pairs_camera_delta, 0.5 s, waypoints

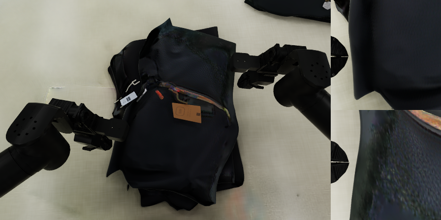R 274 -93 849, -19 22 96, 1 -97 23, 0. L -187 111 764, 16 45 88, -24 88 -40, 0. Camera 836, 0 -36 -93

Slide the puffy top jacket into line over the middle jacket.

R: position x=-14 y=-27 z=+5 rotation rx=+1.7 ry=-0.4 rz=-3.6 | L: position x=+14 y=+17 z=-9 rotation rx=-0.5 ry=-0.8 rz=-4.5
